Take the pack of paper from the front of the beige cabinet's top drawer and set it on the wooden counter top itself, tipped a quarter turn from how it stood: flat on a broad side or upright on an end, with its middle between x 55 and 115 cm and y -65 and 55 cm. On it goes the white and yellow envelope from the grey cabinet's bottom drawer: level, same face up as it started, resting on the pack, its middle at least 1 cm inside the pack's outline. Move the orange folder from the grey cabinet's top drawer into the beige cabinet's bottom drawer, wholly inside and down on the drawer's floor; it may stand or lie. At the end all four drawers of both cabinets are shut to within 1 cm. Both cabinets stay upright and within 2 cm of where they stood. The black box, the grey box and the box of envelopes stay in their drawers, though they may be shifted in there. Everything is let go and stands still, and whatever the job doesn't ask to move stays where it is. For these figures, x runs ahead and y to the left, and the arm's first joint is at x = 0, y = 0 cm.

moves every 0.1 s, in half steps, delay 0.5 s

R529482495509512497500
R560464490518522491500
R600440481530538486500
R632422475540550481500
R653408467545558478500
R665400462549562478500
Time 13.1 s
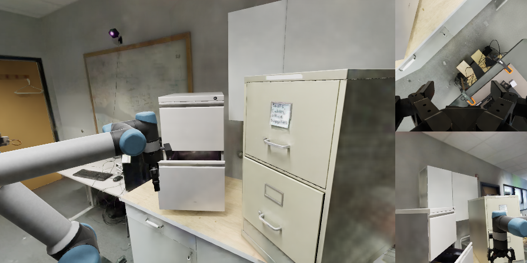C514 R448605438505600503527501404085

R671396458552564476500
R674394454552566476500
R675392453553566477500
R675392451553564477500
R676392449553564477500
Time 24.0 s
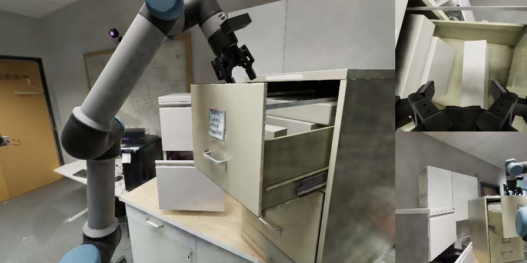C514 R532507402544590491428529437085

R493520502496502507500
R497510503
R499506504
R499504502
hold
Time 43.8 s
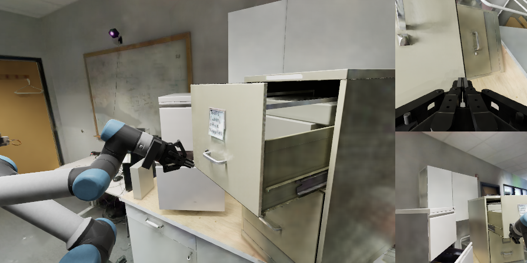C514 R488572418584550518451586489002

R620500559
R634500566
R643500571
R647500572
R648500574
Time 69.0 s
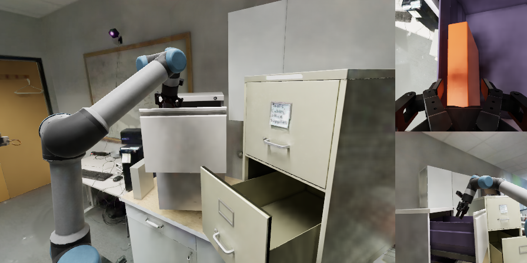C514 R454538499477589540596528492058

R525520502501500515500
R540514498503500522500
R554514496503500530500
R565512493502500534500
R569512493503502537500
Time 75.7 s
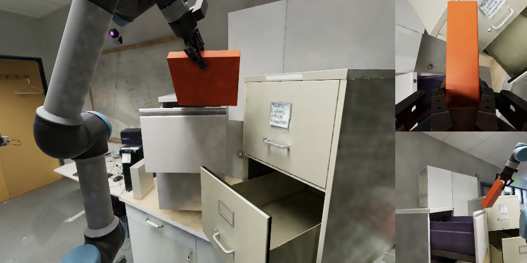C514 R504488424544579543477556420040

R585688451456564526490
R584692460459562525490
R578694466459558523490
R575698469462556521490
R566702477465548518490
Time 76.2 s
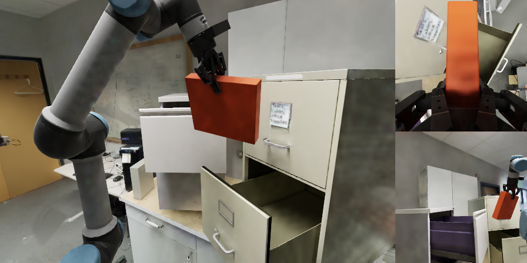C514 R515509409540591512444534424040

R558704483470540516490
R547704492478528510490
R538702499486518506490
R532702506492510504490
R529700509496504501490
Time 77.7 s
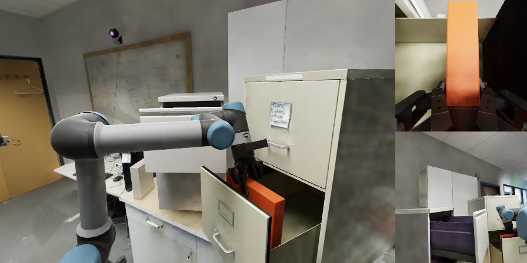C514 R538595404516593467411499454040

R502514501
R500508500
R501504498
hold
hold
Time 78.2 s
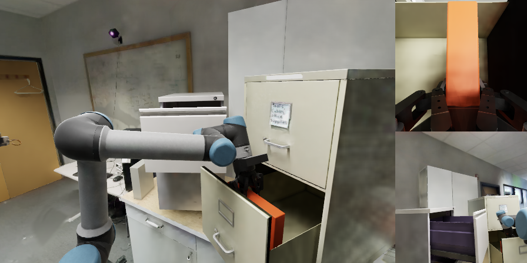C514 R539606404516593467411499454040

hold
hold
hold
hold
R500498500500500500522
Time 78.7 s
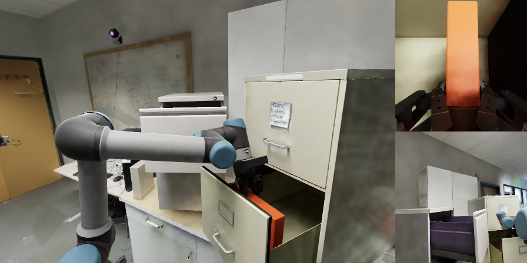C514 R539608404517593467411499454040

R500498500502500501522
R499498502502500501522
R499498502502500501522
R496468499500500500519
R493436496500500500505
R487400494
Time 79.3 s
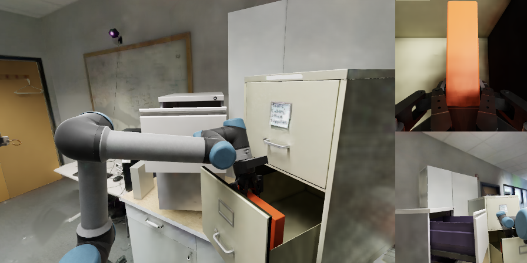C514 R539608404517593467411499454040

R482374492503500499500
R463350499512498489460
R446336506521496481460
R415338515533492469460
R391346520544490461490
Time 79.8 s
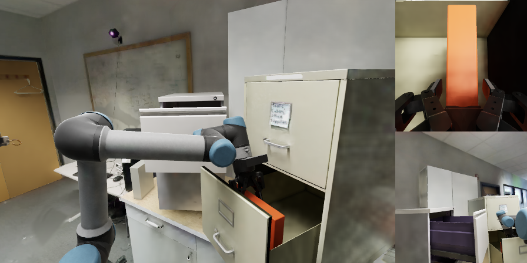C514 R539605404516593467412499453062

R367378523550488455460
R348410523556486450464
R337454524556486449478
R332488526557486447479
R337526532557486445487
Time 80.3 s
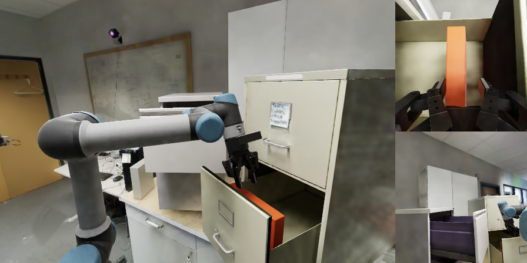C514 R533584404523594475413509452043

R344554536557486445500
R369584549557486445500
R391606558557486447500
R438604564548488454500
R475596566539490462499
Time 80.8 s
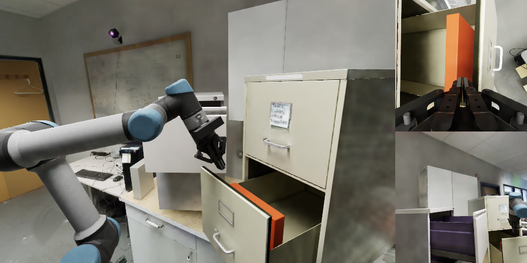C514 R508571408549587506424547455002

R503570556527492475499
R520546544517496485499
R525528533509498492499
R528516526505498497499
R527512521
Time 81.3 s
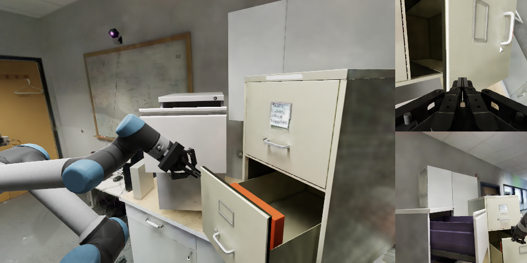C514 R492582415568567530441574467002

R528508517
R534506519
R540504521
R559502531
R575502541
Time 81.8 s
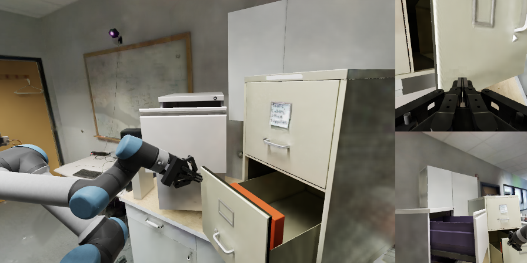C514 R495589421572558538449582473002

R603502554
R624502565
R642502574
R651502579
R659502582
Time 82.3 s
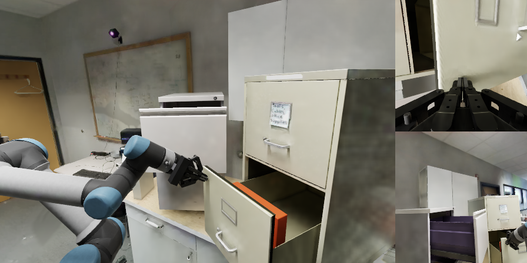C514 R501589424572558538449582473002

R661502582
R646502576
R631502569
R606502555
R585502544
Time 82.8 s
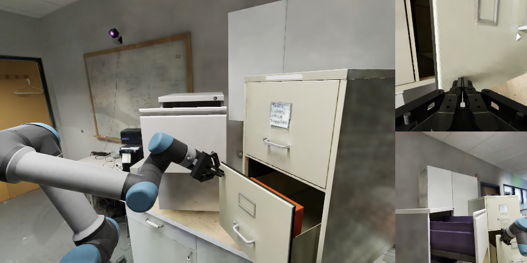C514 R518589433572558539449581473002

R563502533
R547502525
R532502517
R524502512
R515502507
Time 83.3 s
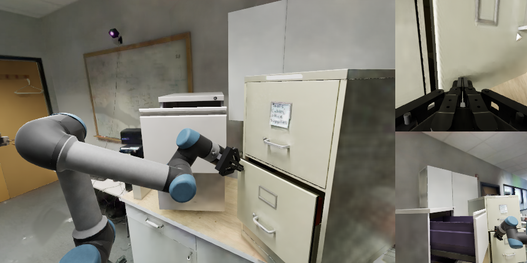C514 R540590444572558539449582473002

R509502505
R505502504
R504502501
hold
hold
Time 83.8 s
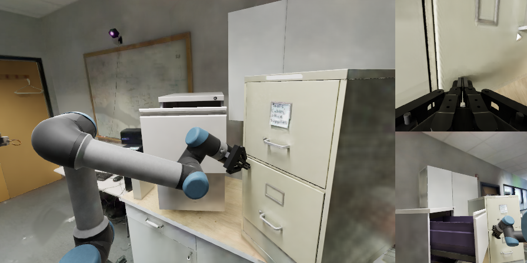C514 R545590447572558539449582473002

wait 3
R474500490500498500499
R443500476500494500499
R408500473503470499499
R379500472503448499499
R369500484505428497499
R365500495506416495499
R369500511508410494499
R375500523511410493499
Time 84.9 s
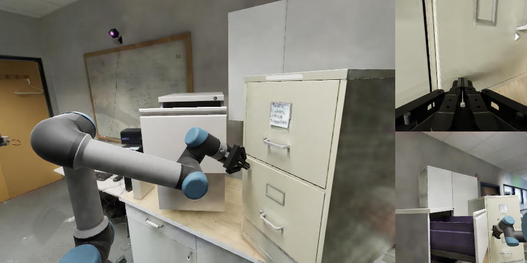C514 R543589447572558539449582472002

R392500537513418492499
R410500547513428492499
R438500550511450493499
R461500551508466496499
R479500546505482497499
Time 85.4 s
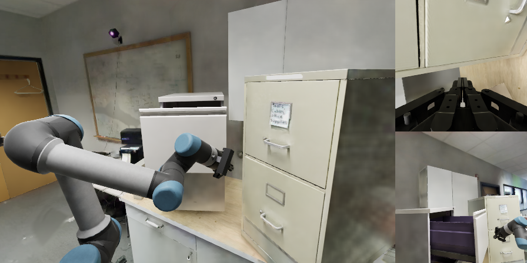C514 R525589445553556563463583457002

R491500541503490499499
R496500539
R499500535
R502500540
R503500545
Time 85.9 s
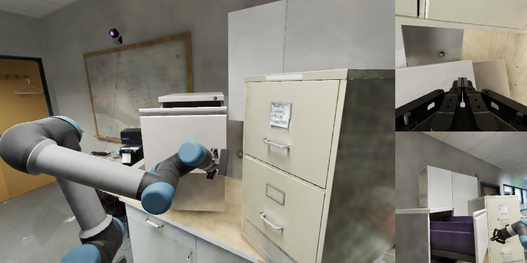C514 R512589451531551580482586452002

R504500566
R506500586
R507502616
R510502640
R511502657
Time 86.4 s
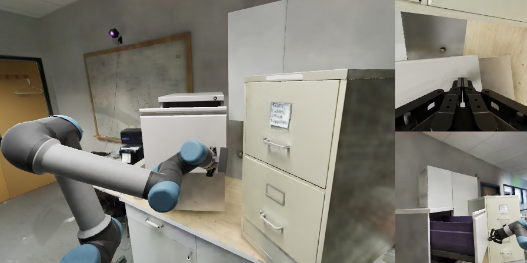C514 R512589457529550582484587453002

R512500667
R512500674
R511500676
R511500676
R511500678
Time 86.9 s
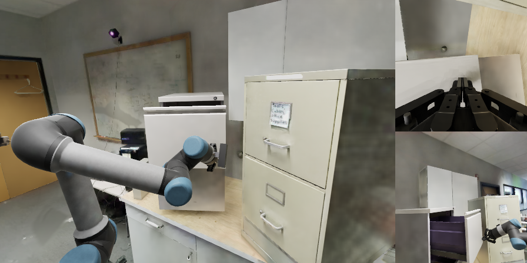C514 R513589472529550581484586452002

R511500678
R511500678
R509500662
R508500647
R506500619
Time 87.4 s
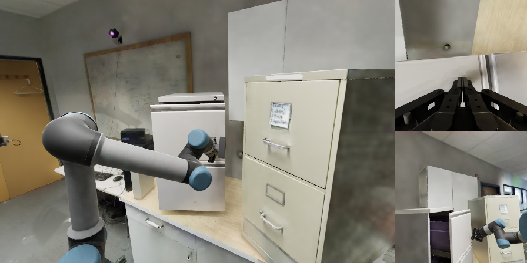C514 R515589495529550581483586452002

R505500596
R502500572
R501500555
R501500538
R500500527
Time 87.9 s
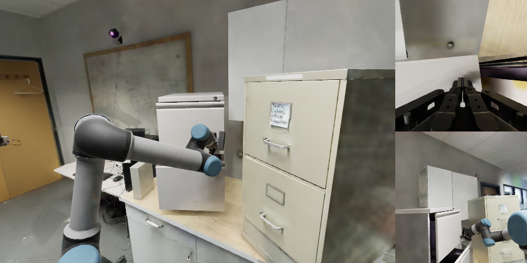C514 R517590521529550581483586452002

R498500518
R498500512
R497500510
R498500508
R496500505
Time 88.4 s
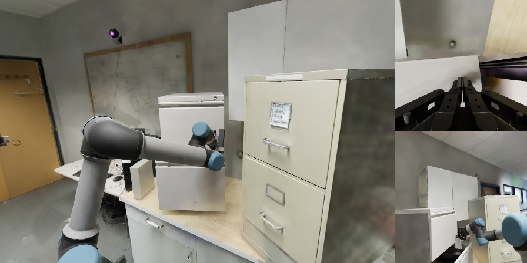C514 R518590529529550581484586452002

R497500503
hold
hold
R495502471497500501540
R490502440493498502540
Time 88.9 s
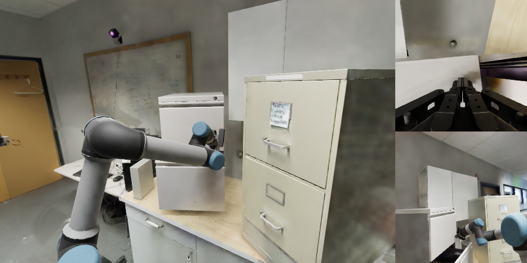C514 R518589531529550581484586453002

R475502412475494507540
R465500392457492509540
R456500394441488515540
R450500398430486516532
R447500408423484518518
R445500415421482517517
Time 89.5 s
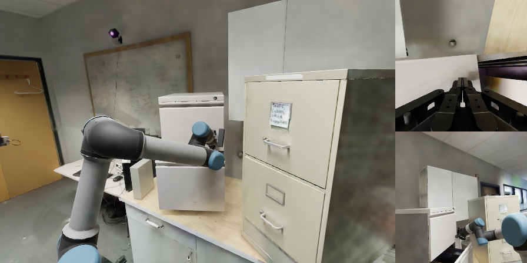C514 R517589529528551581484586452007

R443500421421480519508
R442500425421480519500
R443506427421478519500
R445514430419478518500
R447540435423480518500
